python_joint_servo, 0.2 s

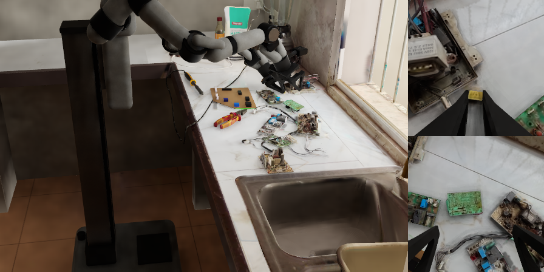R joints -45 20 -29 -76 42 67 -2, 661 -125 120, 45 21 -87, 43 -90 0, 88. L joints -22 -2 -9 -73 -7 48 -21, 696 82 13, 61 -29 -73, -42 -91 0, 17. Torso joints 703. Base. Camera 80 -1849 814, 13 88 -45, 99 -15 0
right.servo_j([-0.787, 0.341, -0.507, -1.321, 0.740, 1.164, -0.040])
right.gripper.move(0.088)
left.servo_j([-0.378, -0.041, -0.157, -1.270, -0.126, 0.843, -0.360])
left.gripper.move(0.017)
torso.move(0.703)
base.move(0.000, 0.000, 0.000)

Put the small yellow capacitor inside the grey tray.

right.gripper.move(0.089)
left.gripper.move(0.008)
